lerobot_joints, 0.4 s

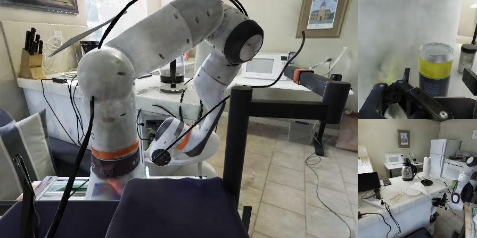R joints -72 60 31 -144 135 109 -31, 495 -81 -200, 98 4 -17, 4 -100 -3, 80. Camera -473 -164 239, 94 1 -35, 1 -100 0
{"j1.pos": -72.3, "j2.pos": 60.1, "j3.pos": 30.7, "j4.pos": -143.7, "j5.pos": 134.7, "j6.pos": 108.9, "j7.pos": -31.3, "grip.pos": 92}

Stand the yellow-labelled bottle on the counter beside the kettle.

{"j1.pos": -69.9, "j2.pos": 63.8, "j3.pos": 31.9, "j4.pos": -140.3, "j5.pos": 140.2, "j6.pos": 107.6, "j7.pos": -34.9, "grip.pos": 91}
